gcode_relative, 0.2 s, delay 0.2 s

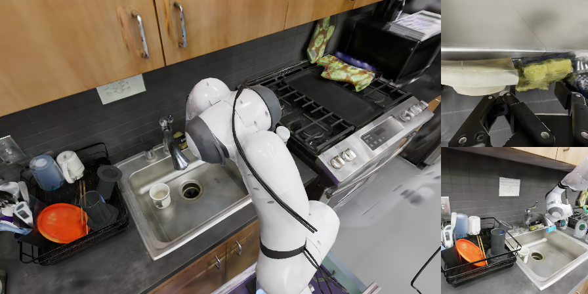R 718 -23 160, 73 29 -62, -27 95 13, 62. Camera -93 278 972, 58 -37 -72, -54 -84 0

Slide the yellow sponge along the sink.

G91 G1 X-9.6 Y0.0 Z0.1 A-2.4 B-0.9 C-0.8 S50.0
